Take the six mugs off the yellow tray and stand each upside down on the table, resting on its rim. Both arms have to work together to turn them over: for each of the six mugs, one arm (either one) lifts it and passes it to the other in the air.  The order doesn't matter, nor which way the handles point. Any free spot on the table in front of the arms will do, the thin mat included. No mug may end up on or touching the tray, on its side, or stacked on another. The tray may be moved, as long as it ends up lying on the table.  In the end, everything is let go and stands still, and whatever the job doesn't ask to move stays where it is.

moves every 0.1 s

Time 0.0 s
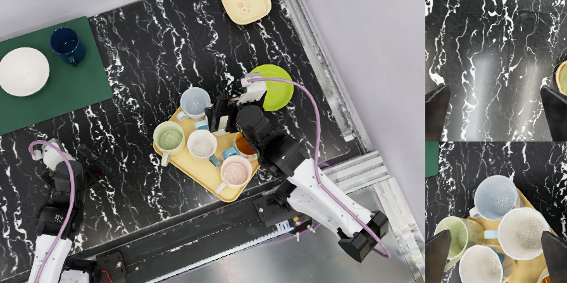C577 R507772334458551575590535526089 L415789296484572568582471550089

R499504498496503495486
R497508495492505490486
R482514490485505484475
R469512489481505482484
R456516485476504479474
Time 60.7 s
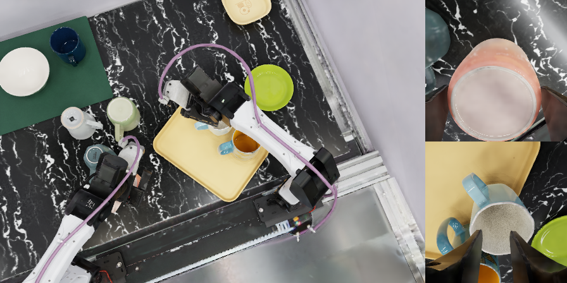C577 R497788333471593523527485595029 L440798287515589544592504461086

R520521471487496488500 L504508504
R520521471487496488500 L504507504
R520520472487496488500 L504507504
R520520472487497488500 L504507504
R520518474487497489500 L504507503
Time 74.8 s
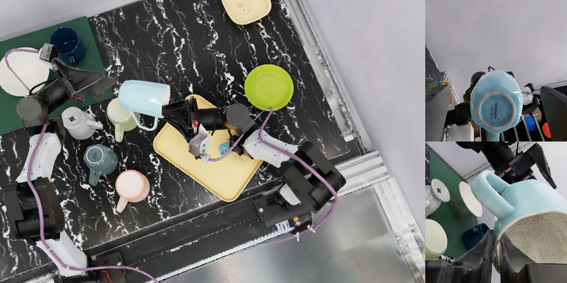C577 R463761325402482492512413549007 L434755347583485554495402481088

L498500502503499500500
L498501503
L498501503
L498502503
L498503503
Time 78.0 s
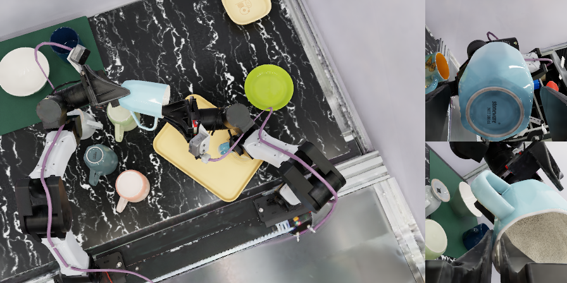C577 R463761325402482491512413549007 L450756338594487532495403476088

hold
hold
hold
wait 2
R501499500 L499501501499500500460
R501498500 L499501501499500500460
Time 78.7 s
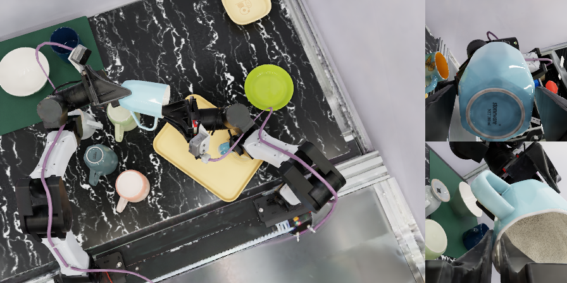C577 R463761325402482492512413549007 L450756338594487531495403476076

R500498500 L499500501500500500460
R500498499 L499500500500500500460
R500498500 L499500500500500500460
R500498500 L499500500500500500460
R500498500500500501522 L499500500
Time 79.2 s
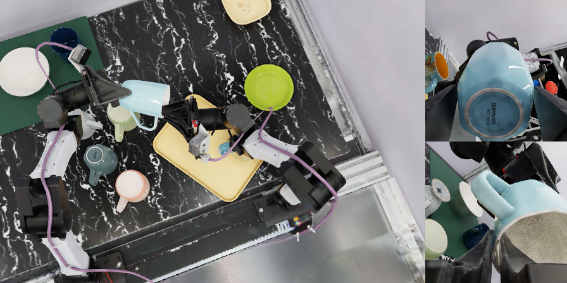C577 R463761325402482492512413549008 L450756338594487531495403476074

R500498499500499501522 L500499500
R500502499499499499520 L500499500
R500516499495499495500
R508527497491498489500 L499501503500499500490
R516537495487499483500 L499505505498498501490
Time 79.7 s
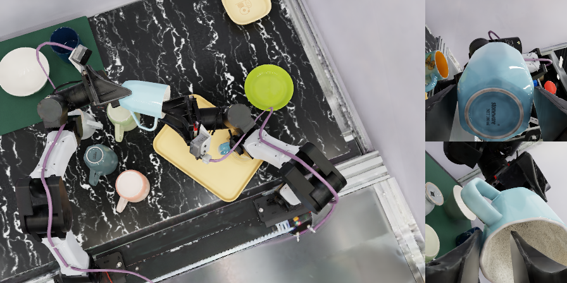C577 R463758324402481490513412546029 L451757338594488531495403478074

R532549495481502475500 L499513508494495505490
R545561496476506469500 L499521510491492509490
R547575500473512464500 L489527506491486515490
R542591502469515460500 L480526499492482520490
R534608500464515453500 L464522491494477524490
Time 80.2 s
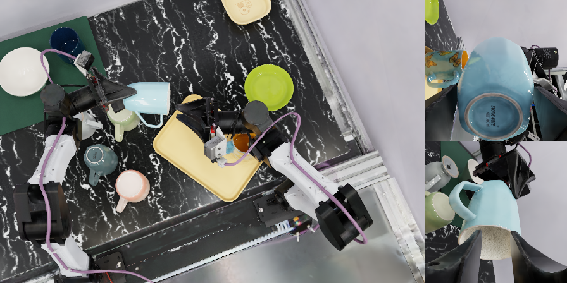C577 R476760324400500501501414551029 L449770341591506542509401495074

R533614502462516447500 L449519486496474528490
R543598496466514445500 L438521475495477531490
R552583488471511443500 L435523465491481533490
R561572481474508441500 L436515453489489535490
R569564478476506440500 L437505443488495535490
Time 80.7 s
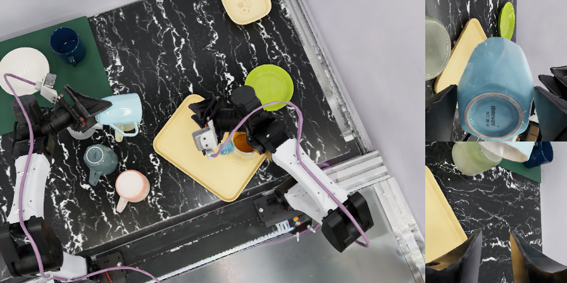C577 R483773329408537514480426564029 L428780334568540561540410514074

R575557476477505439500 L436485441490502536490
R579550474478504438500 L434466443493506537490
R580545474479504439500 L432457450496507539490
R579541473480504441500 L432458454497507539490
R573541472480504445500 L434472463498503541490
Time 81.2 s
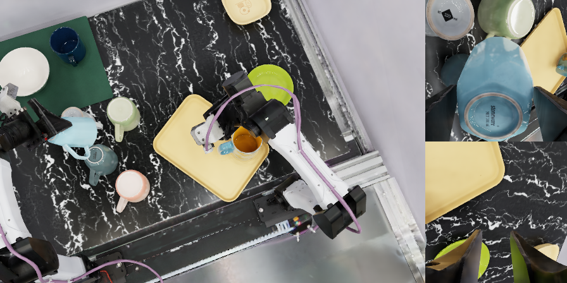C577 R503776331445581519450449570029 L397774317536576554579445525074

R567538473481505447500 L434484473498499542490
R557538475482505453500 L442502482499495541490
R549537477483505457500 L448508490501492541490
R541539477483506463500 L462518495504492536490
R534538478483507468500 L473525500505492532490
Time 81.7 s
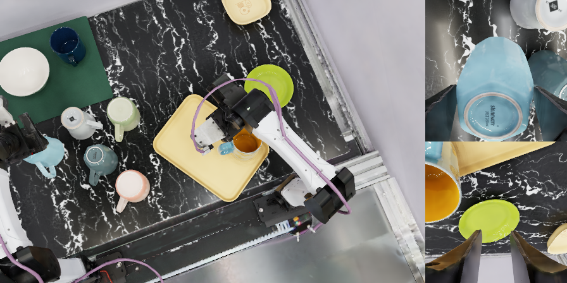C577 R513783330480597516437474574029 L379784308497590544593486534074

R528536478484506473500 L487525506506495524490
R524535477484506477500 L494521510507496519490
R523529476484505481500 L498511510508497513490
R523526475484504484500 L502504509508498508490
R524523475485504485500 L500491511510498505490
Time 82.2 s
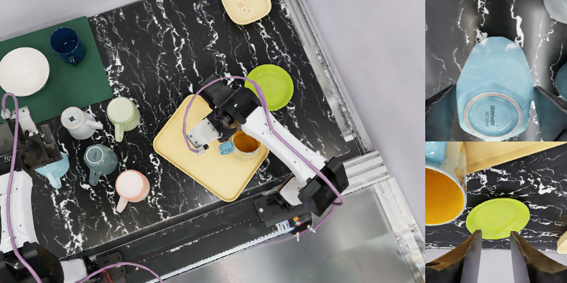C577 R514787330489598515437482575029 L381800304484592536594503534074

R524522475485503485500 L498483512511498504490
R524522475485503485500 L496479513511498504490
R524522475485503485500 L497479512511498504490
R523521476486503486500 L498480511510498503490
R521516478488502488500 L498481511510498503490
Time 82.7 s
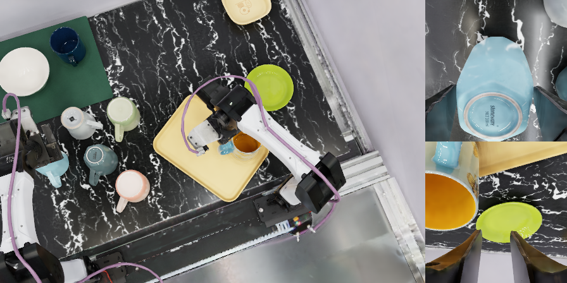C577 R516792328496600508438491578029 L381799305482591539594504535074

R517508483491501492500 L498482510509499502490
R512502488495501495500 L498488508506499502490
R507500492497500497500 L499495504
R504500495 L500501502
R502499498
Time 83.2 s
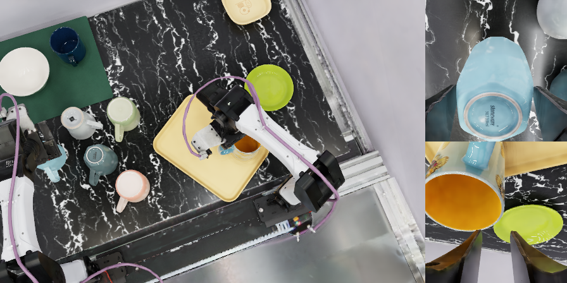C577 R520793324502600502438500579029 L380795307480587545593503536074

hold
hold
R499499501
R499499501
R499499501
R499499501
R499499501
R499499501
R499499501
R499499501
R499499501
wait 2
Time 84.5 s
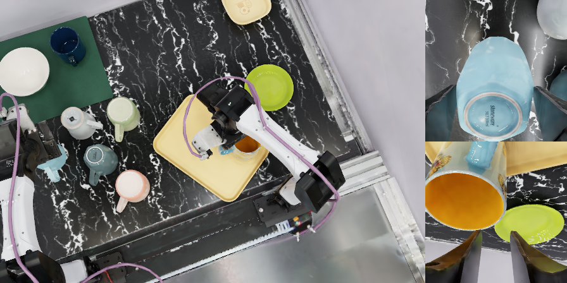C577 R520793324502600502438500579029 L380795307480587544593503536074

hold
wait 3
R493507504501500502500 L499504501499500500490
R486514507503501503500 L499509501498500500490
R484525507503501503500 L499515501497500499490
R483532507503500503500 L500518501496500499490
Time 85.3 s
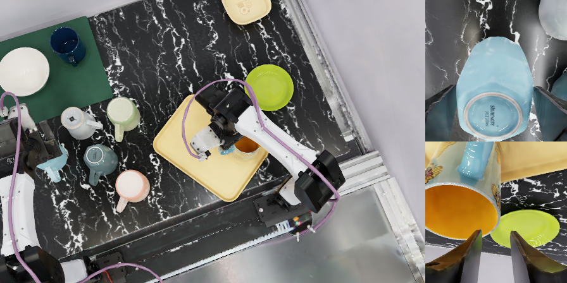C577 R518797324500600504437497578029 L380798308480588542593504536074

R488536505501501502500 L500519500495500499490
R492536504500502501500 L501521498494500499490
R495530502499502500500 L502519497495500499490
R497524500499502499500 L502516496495500499490
R498515500499502499500 L502511495497500499490
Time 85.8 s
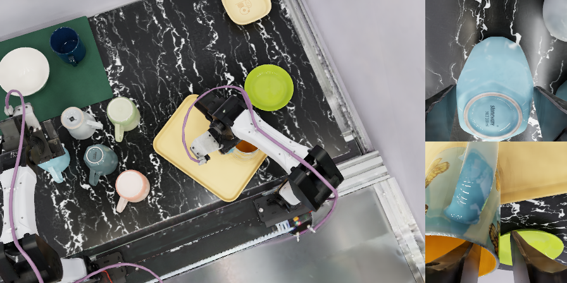C577 R518807324501600503436498577029 L380804309481591538593504535074

R498509499498502499500 L501507495
R499506500498502498471 L501504495498500499516
R499505500498502498471 L501502495498500499516
R499505500498502498482 L501502494498500499515
R500505499498502498491 L502502493497500499500
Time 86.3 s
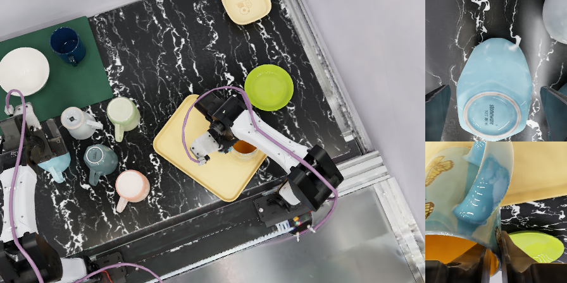C577 R517807324500600503437498577010 L380804309481590539593504535088

R500503499498502498491 L503503490496500498500
R500501498497501498491 L505504488495500497500
R496492497498499503491 L510496483493501494500
R492483498500497507491 L515488478492501490500
R480464500503493517491 L523468480495502483500
R469445503507489527491 L529449484499502476500
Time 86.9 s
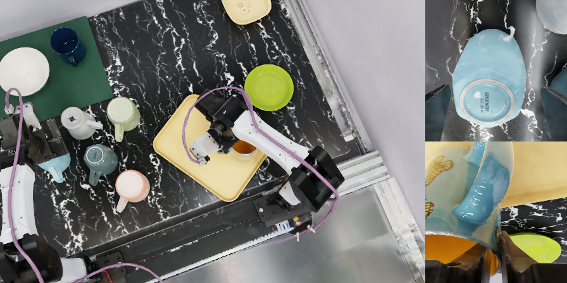C577 R516806323496600503435495576010 L383800308487592537594500533088

R451426510513485537491 L537435496507502469500
R437416517518482544491 L540428504512500463500
R431419519519480545491 L545436512515500459500
R426424521520479546491 L547444518516501457500
R427424521521479547491 L549455521516502456500
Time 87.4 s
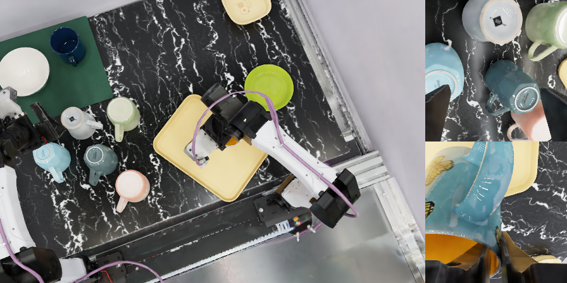C577 R500786326459590512431461561010 L391778316514583555589466529088

R429418521523478550491 L548460524515503455500
R433412519525477553491 L546460529516503456500
R438410515526476553491 L544459533517503456500
R444411511527476553492 L546458534516504456500
R447408508528475553492 L550459534515506456500
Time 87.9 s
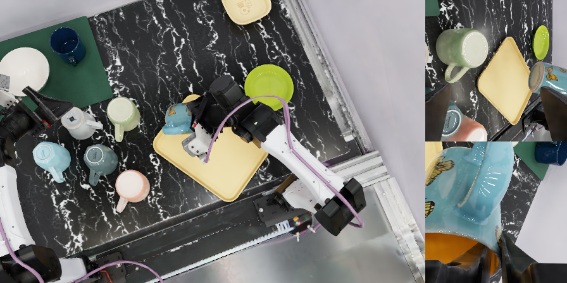C577 R481770331420558512450422538010 L406764329548551572561422514088

R452405506530475553492 L556458531514508457500
R457399503532475553492 L559456529514509457500
R463402501532477550492 L552464522511508460500
R469408498530479547492 L544471516509507464500
R474422498525482540492 L532484509505506470500
